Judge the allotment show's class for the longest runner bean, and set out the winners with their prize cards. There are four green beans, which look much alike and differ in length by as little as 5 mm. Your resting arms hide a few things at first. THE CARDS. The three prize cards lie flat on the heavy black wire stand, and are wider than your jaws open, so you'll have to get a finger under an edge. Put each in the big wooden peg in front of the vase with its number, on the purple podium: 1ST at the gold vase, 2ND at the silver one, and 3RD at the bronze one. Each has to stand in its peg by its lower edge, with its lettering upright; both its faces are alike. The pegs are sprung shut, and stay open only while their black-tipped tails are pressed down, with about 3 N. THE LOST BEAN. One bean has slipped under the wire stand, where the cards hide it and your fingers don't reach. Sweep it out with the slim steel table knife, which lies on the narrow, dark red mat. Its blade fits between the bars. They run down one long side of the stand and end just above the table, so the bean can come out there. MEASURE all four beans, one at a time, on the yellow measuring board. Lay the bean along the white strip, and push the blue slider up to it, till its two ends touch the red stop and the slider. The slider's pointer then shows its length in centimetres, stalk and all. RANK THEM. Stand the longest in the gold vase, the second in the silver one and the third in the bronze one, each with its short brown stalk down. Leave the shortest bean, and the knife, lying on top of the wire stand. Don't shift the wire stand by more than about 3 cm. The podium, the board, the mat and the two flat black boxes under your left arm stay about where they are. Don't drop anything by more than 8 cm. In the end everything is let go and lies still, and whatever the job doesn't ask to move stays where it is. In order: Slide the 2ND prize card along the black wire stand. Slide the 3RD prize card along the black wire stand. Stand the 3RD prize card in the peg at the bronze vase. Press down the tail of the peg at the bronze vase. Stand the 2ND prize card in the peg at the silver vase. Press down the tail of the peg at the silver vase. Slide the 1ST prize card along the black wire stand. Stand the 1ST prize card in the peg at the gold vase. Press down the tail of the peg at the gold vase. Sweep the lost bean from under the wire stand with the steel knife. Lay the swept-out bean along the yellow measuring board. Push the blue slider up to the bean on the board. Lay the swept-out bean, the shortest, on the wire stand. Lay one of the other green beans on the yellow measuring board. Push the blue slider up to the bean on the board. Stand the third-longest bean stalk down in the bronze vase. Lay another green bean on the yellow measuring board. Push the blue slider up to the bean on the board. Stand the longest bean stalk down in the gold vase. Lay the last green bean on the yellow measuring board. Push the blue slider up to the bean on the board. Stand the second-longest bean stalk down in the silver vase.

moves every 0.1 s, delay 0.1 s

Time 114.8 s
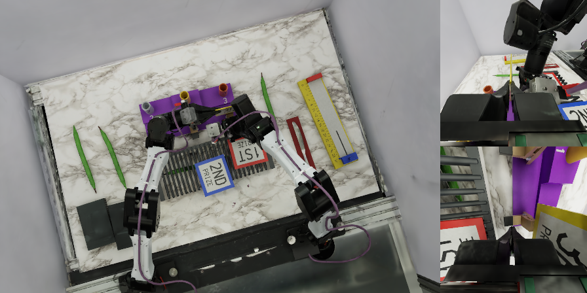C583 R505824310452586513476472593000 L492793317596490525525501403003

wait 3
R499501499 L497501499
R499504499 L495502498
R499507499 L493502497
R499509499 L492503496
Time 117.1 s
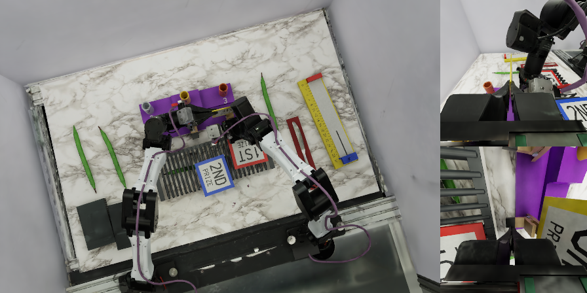C583 R505828310452586514476472593000 L490794316596491526526499403002

R500514498
R500514498
R500514498
R500514498
R500514498 L501502501
R500514498 L502504501
R500514498 L502506501
R500514498 L501508502
R500514498 L500511502
R500514498 L500514502
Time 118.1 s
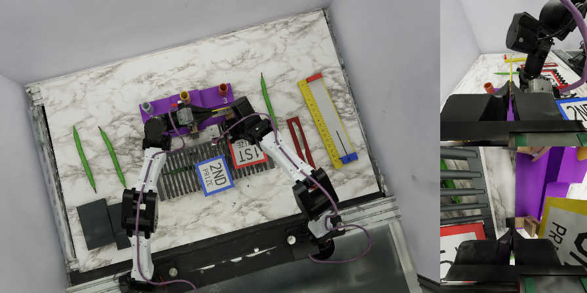C583 R505828310452586514476472593000 L490794316596491526526499403002

R500514498 L500514502
R500514498 L500515502
R500514498 L500516502
R500514498 L500516502
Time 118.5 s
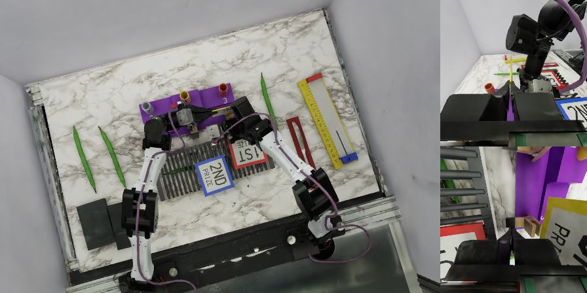C583 R505828310452586514476472593000 L490793316596490525526501403002

R500514498 L500516502
R500514498 L500516502
R500514498 L500515502
R500514498 L500509502
